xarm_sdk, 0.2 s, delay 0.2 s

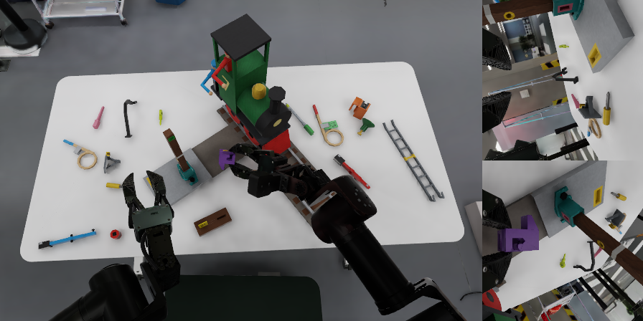R 504 24 67, 48 73 -48, 78 -11 62, 28. L 419 238 158, 89 38 -25, -31 91 28, 30. Camera 161 -12 856, 39 1 -92, 0 -100 -1
right.set_servo_cartesian([504.4, 23.7, 67.2, 127.8, -38.5, 120.9])
right.set_gripper_position(249)
left.set_servo_cartesian([419.4, 237.9, 157.8, 131.7, 67.6, 152.9])
left.set_gripper_position(273)

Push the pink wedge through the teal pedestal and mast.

right.set_servo_cartesian([504.4, 23.6, 67.1, 127.8, -38.6, 120.8])
right.set_gripper_position(0)
left.set_servo_cartesian([420.4, 299.4, 143.6, 132.1, 59.0, 145.7])
left.set_gripper_position(275)
